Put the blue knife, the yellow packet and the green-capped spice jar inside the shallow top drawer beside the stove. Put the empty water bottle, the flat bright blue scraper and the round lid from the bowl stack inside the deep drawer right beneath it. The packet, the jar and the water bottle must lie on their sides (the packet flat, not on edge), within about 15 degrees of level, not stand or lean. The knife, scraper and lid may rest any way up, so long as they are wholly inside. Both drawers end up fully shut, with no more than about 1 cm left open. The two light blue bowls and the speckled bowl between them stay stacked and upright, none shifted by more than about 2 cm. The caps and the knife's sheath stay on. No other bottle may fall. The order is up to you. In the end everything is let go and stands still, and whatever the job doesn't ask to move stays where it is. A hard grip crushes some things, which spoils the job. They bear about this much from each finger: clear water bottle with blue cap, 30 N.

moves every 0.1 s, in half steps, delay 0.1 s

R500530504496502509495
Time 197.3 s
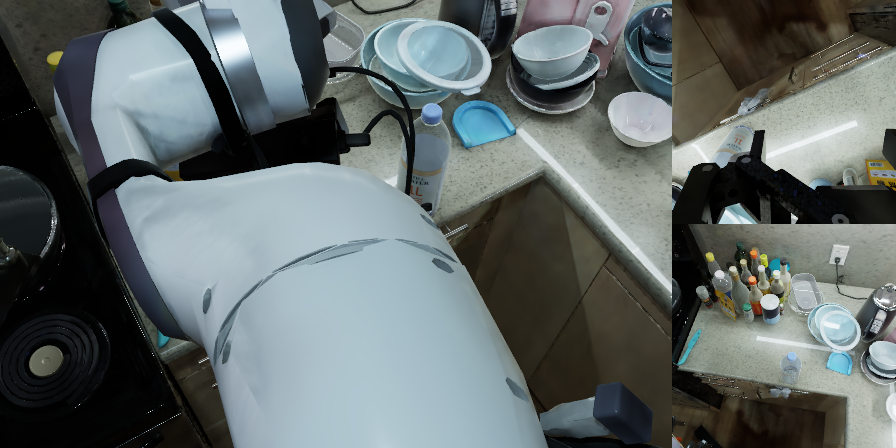C556 R480650368513599508401513497088e507574248

R503560508491504518495
R504586512487504527500
R504574512489502524500
R502578516488502525495
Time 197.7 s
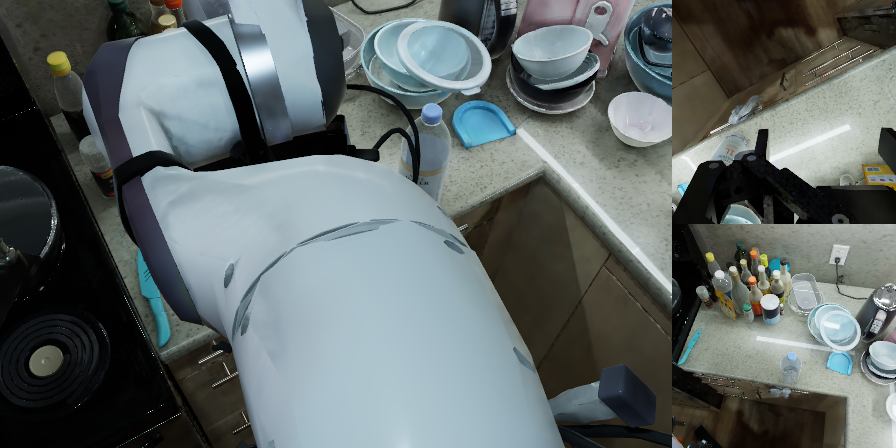C556 R481657368507600505400507499083e508573250

R498580516487502527495
R497588518486504531500
R499570515488502525500
R498574516488502525500
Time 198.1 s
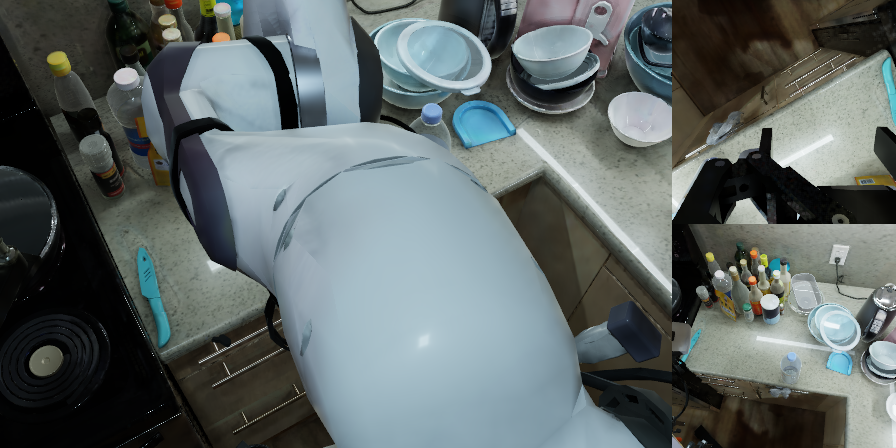C556 R482669370494600498400494502078e509570257

R495578518489502528500
R495590518488504532500
R497572514491502524500
R499576515490502526491
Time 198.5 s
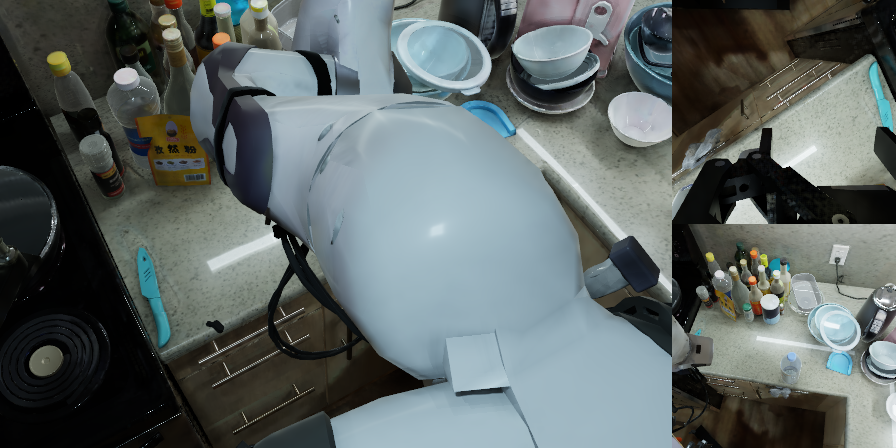C556 R483680371481598493402482505078e510568267

R495580518490502526491
R495590518490504531493
R498574516491504522500
R502578516493504523494
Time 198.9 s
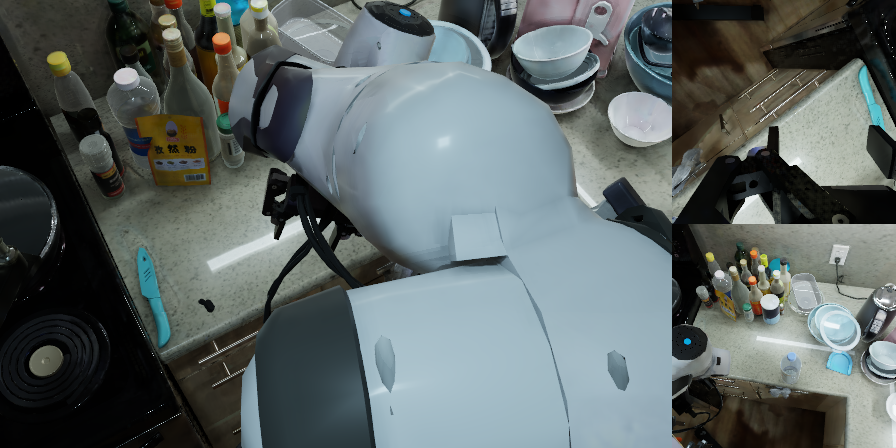C556 R483691372469594488405470508069e511566278

R500582517494506526495
R499590519495506530500
R502574518496504522500
R506580517496506522495
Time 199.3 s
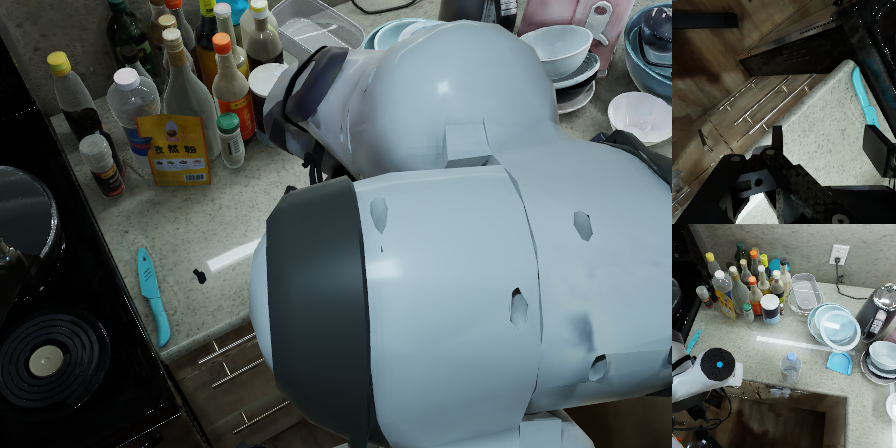C556 R483702372456589486410458513064e511567291

R505582521498508523495
R506590524500510528500
R508574523500508522500
R513582522500508522495
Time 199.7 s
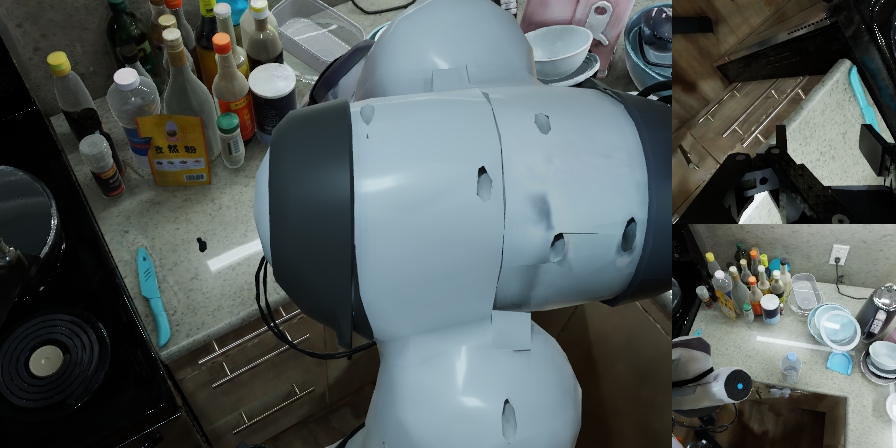C556 R483713372445583487417448518059e510569304

R513586522502510522495
R513592522504512527500
R512574520502510522500
R513578516503510525495
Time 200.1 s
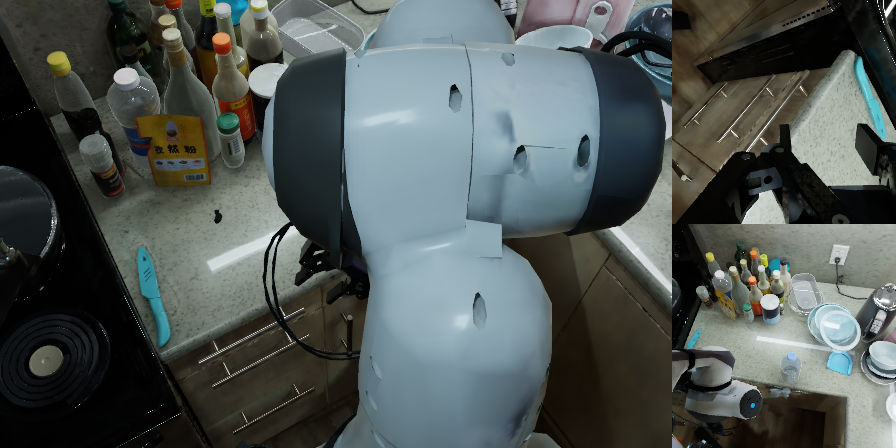C556 R485725372437577491423440522054e510574318

R511582517506514528495
R509590514507516531500
R509574514508512524500
R509580514508514524495
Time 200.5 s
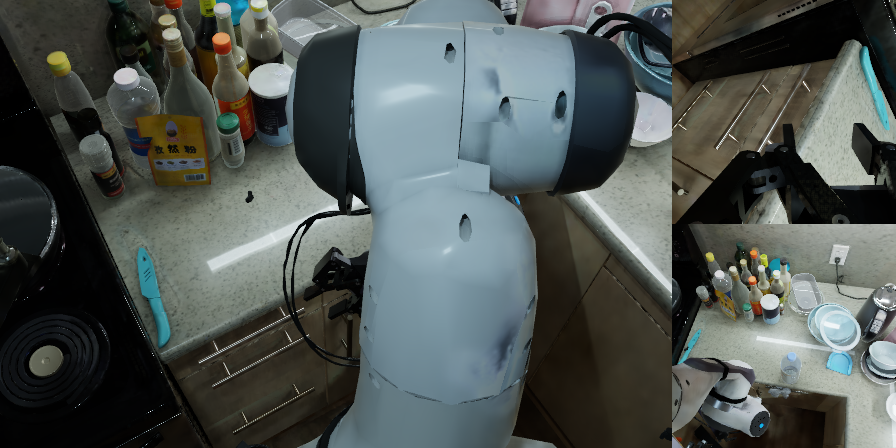C556 R486735372429570496431432525049e513581329

R506584517509516527495
R504592517510518530500
R505574515508514524500
R505580519509516527500
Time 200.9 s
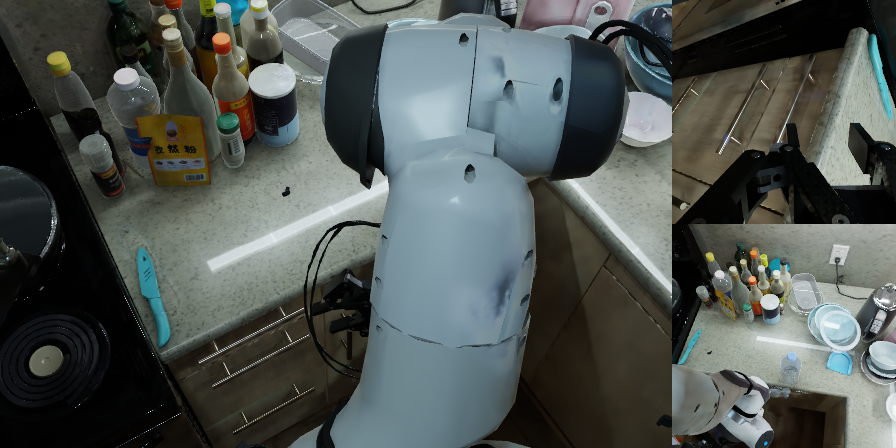C556 R488747371421561504442424528044e519593342

R503584525513518528500
R502582529513520528500
R500592534516524532492
R497598542516528536492
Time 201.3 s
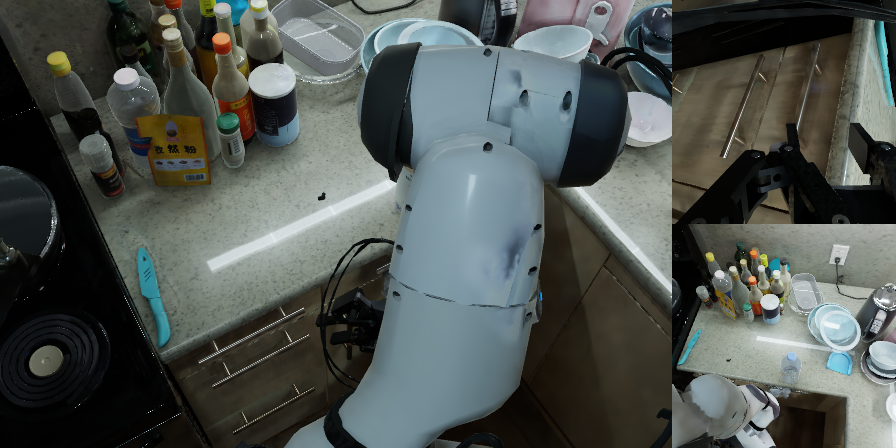C556 R489758372415551512454416530043e526607351

R495582541514524531495
R487576557516528530500
R478566573516530530500
R477548570516526525500
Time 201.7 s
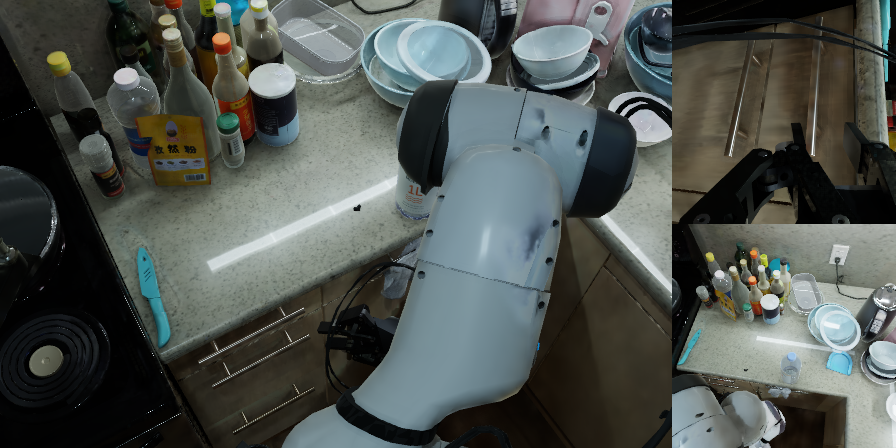C556 R487769376411538526470409530036e536624356

R470536568512520520500
R466528560509516514500
R465518557509514510500
R467512552510510508500
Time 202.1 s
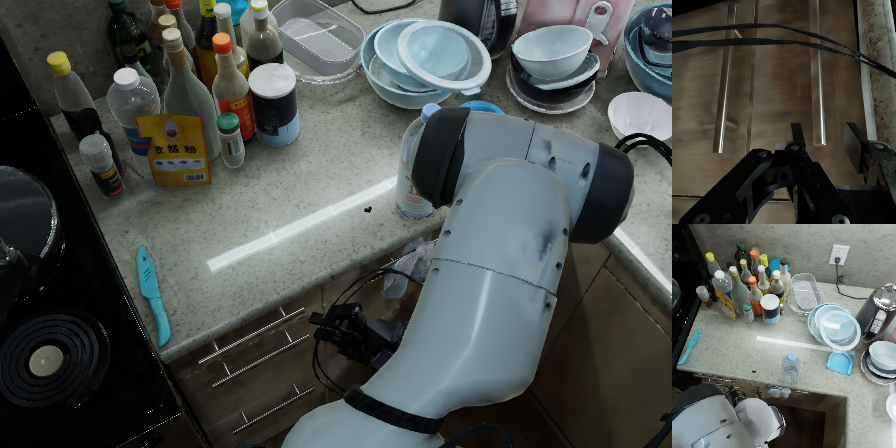C556 R483774383411529535481406529036e539635358

R475510544508510507500
R480510535507508505500
R483510528505506504500
R485508522506504502500
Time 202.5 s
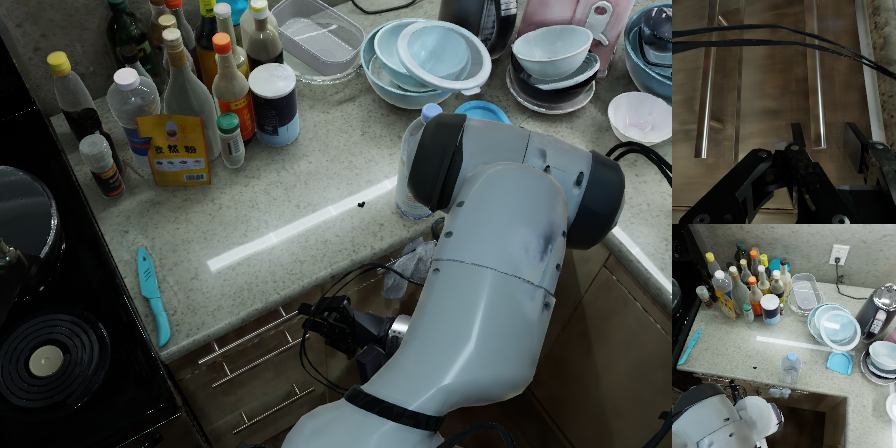C556 R478775388411526539484405527036e539639359

R484508520
R484510520
R484510520
R487510516
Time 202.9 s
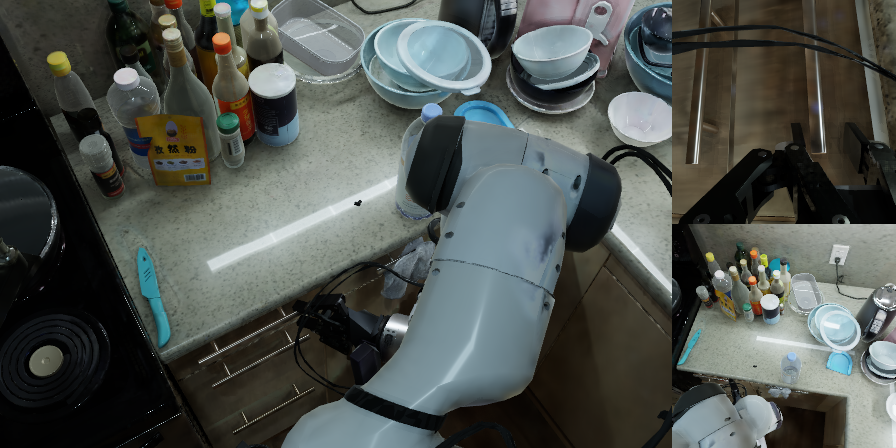C556 R476776390411524540486405526036e538640359

R493510512
R496510509
R498510510
R498510510501502498464
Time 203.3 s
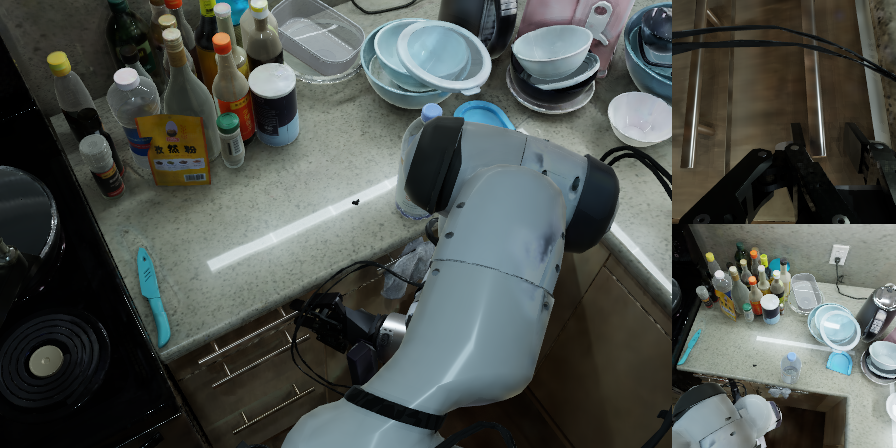C556 R475776390411524540486404526036e538641359

R498510510501502498464
R497510507501500498468
R499508504501500498478
R496500505502500501488
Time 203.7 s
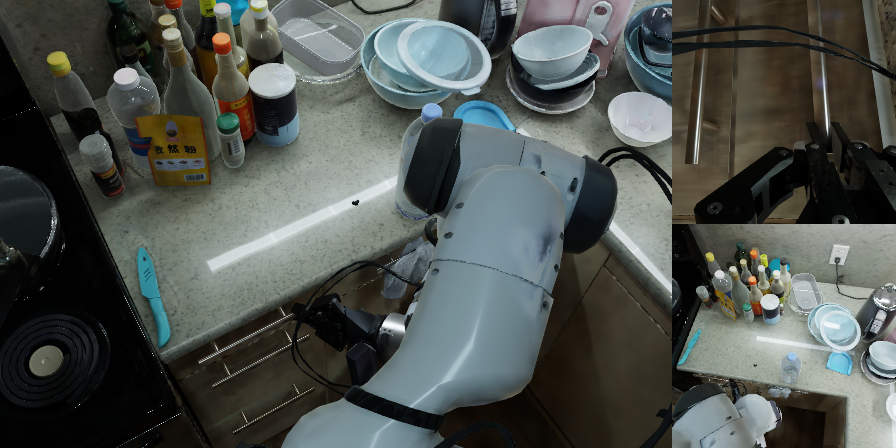C556 R475777391412525540486405526013e538641359

R496500505502500501488
R496500505502500501488
R496500505
R496500505
R496500505
R496500505
R496500505
R496500505
R496500505
R496500505
R496500505
R496500505
R496500505
R496500505
R496500505
R496500505
R496500505
R496500505
R496500505
R508500484
R517500468
R521500463
R528500451
R531500441498500499490
R535500436
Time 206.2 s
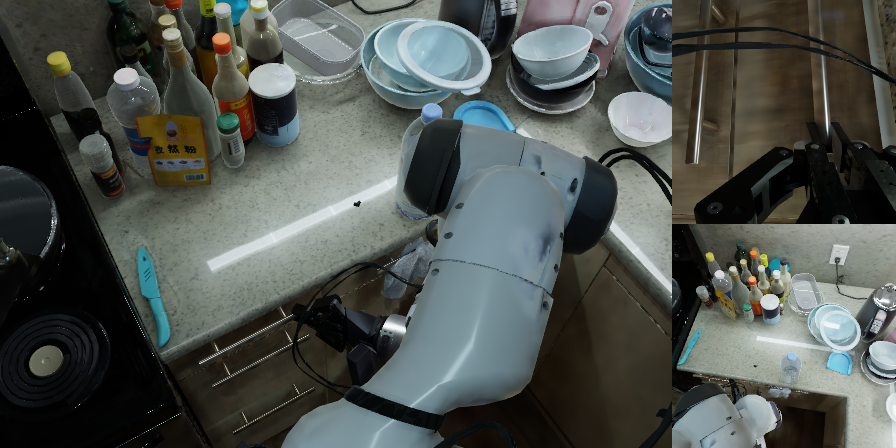C556 R475777390412524541486404525013e538642359

R536500435
R535500436494498498490
R533502438485498494490
R532502439476498489490
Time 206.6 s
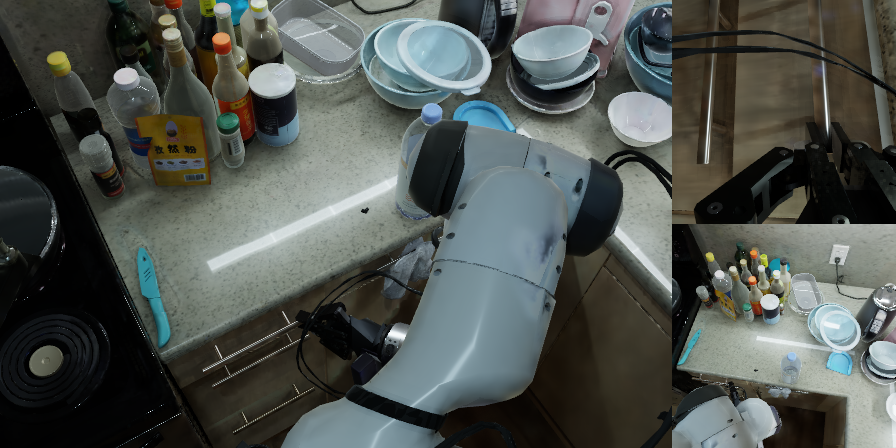C556 R477777387412524542486404525013e539641359

R531504441470496484490
R530504445457496477514
R526506450446496473508
R523508457439498468508
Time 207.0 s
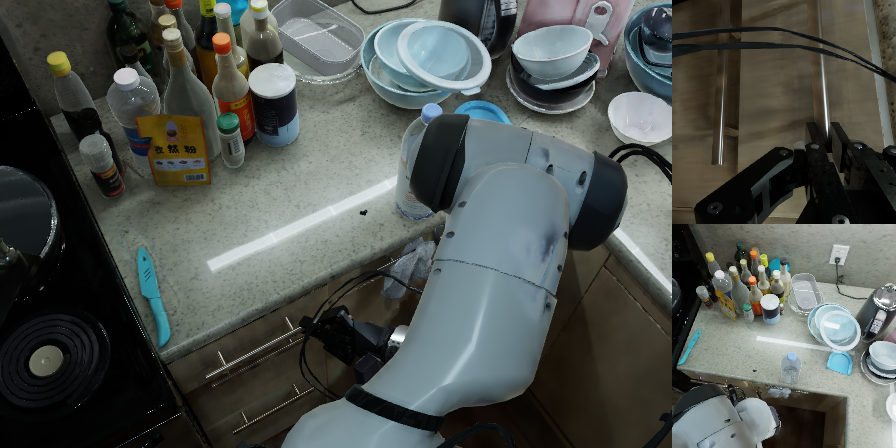C556 R479777384413531539482407533017e538637358

R518500464440498466500
R517502466439498464500
R517504468441500464500
R517504466441500464500
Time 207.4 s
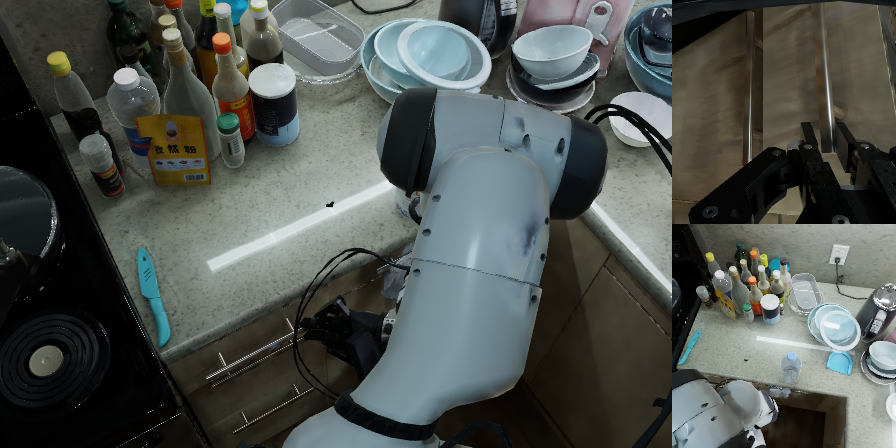C556 R480778383418550528470421554021e530627359

R517504466442502467500
R519502462444502468500
R521498461447500471500
R523498464461500479500
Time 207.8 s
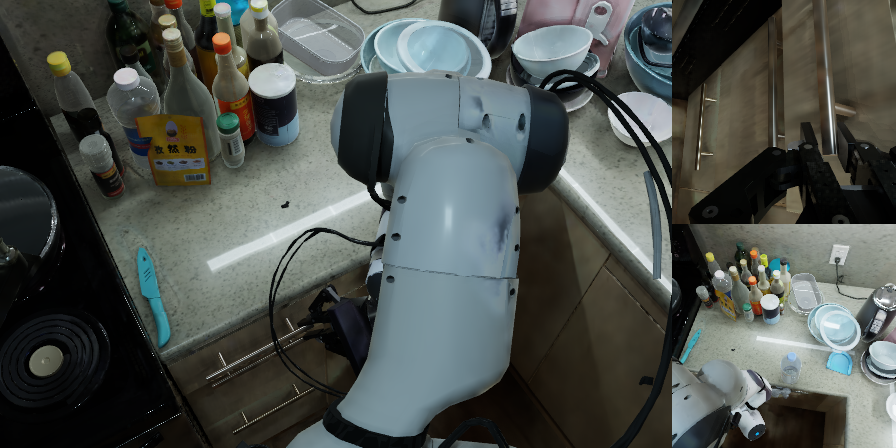C556 R479779383427567514461442571021e519620359

R524496466473500485500
R524496466484500492500
R527496470487500495500
R527496470489500496500
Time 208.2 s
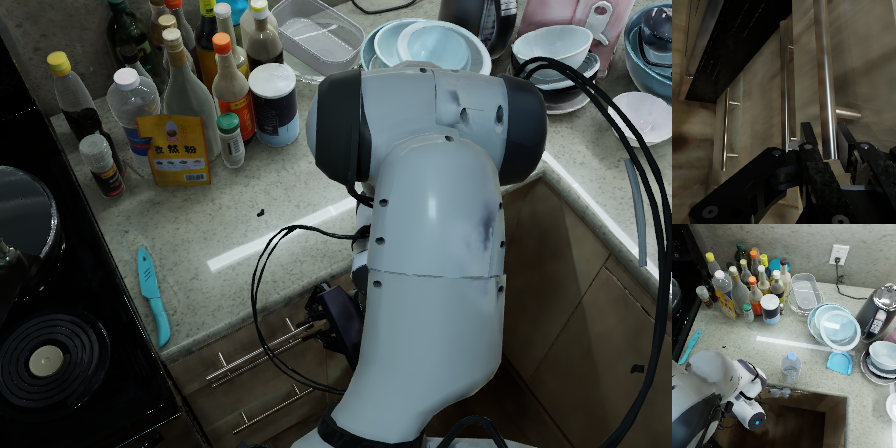C556 R479779382431572507457451576021e514618358

R527496470489500496500
R526496471491500496500
R522496476495500496500
R519496484
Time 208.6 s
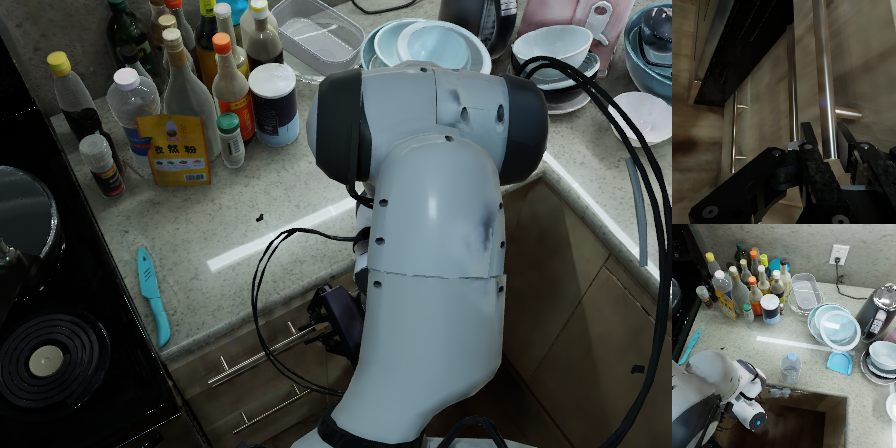C556 R480779379431572504457454578021e514617358

R513496494
R507496503
R501496509
R496496511
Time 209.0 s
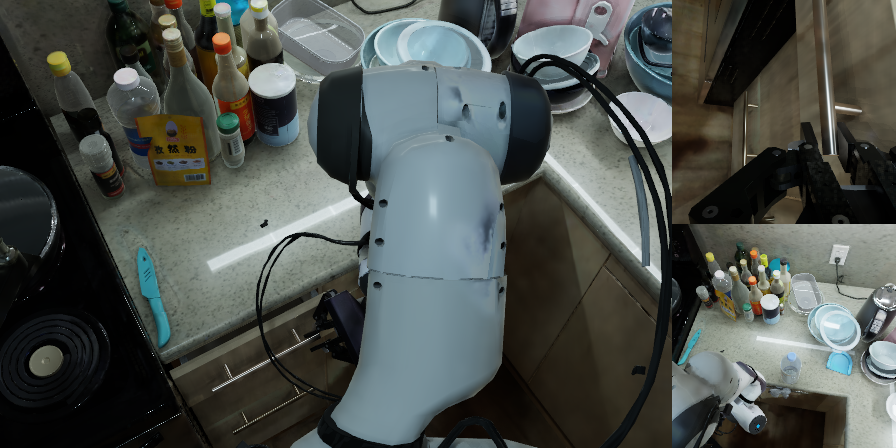C556 R482779377432574503456456579021e515617358

R494496510
R492496510
R491496507
R491496507
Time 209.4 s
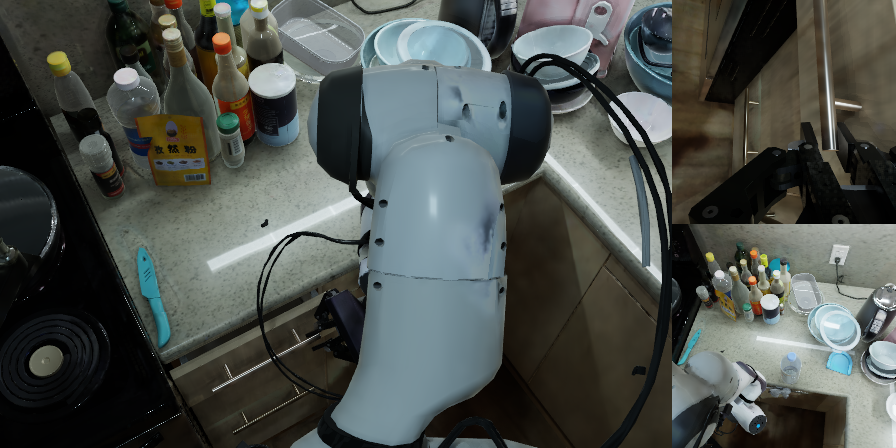C556 R483779377433574504456457579021e515616358

R491496507
R491498507
R491498507
R492498505
R492500505
R494500504
R497500503
hold
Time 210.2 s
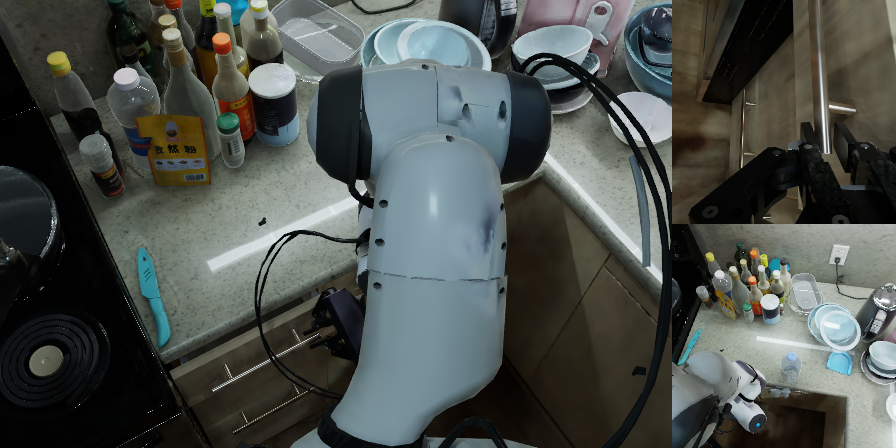C556 R482779378433574504456456578021e515616358

hold
hold
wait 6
R513504477
R527504453
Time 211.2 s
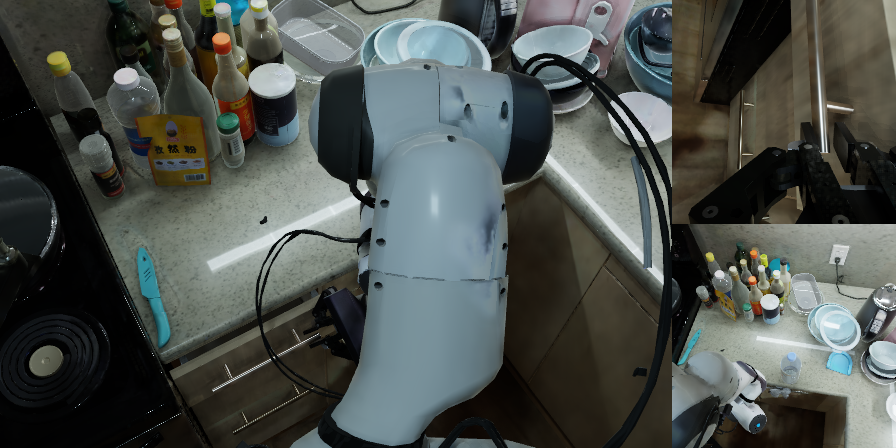C556 R482778378432573504456455578021e515616357

R538504429
R546502415
R542502424
R544502418
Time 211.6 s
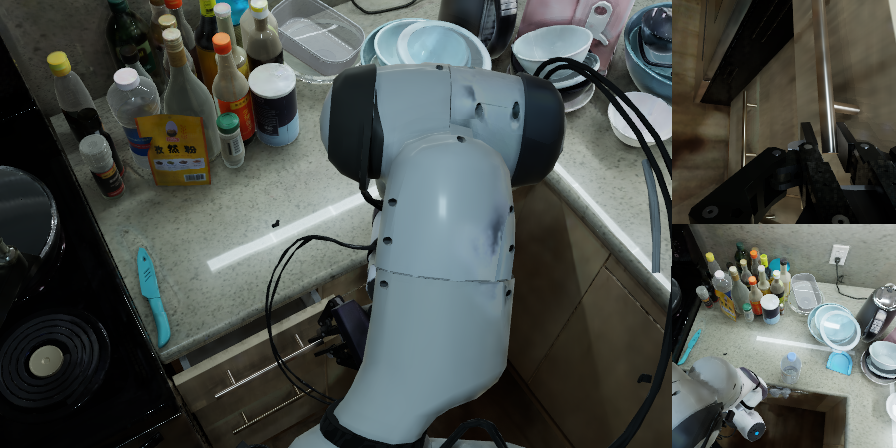C556 R484779374431572506457453578021e518616357

R544502420495498496500
R543502422494498493500
R536502435494498493500
R535502438494498493500
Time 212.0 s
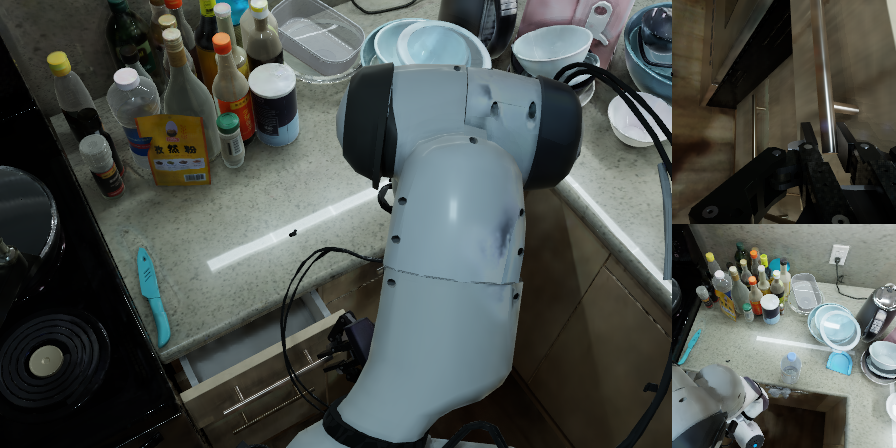C556 R489779366430571506459453578021e521616357

R531502443496498494500
R530502445496498494500
R529502447496498494500
R529502447494498493500
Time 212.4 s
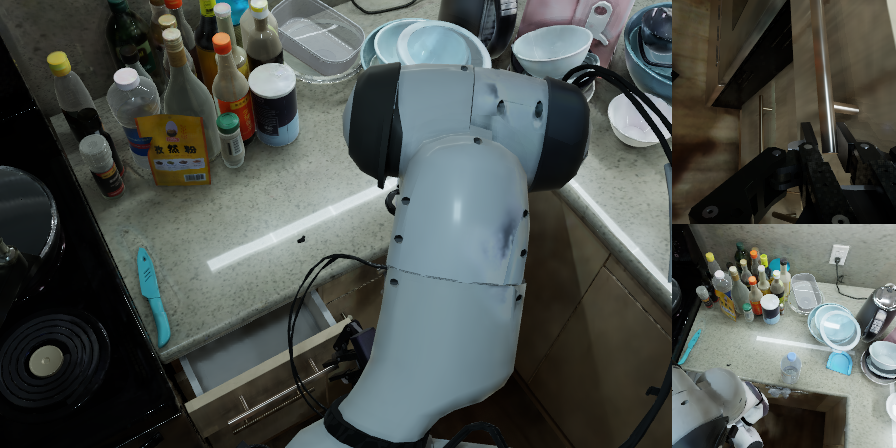C556 R491779362430571506459453578021e523616357

R528502449494498493500
R528502449494498493500
R527502453496498494500
R523502457496498494500
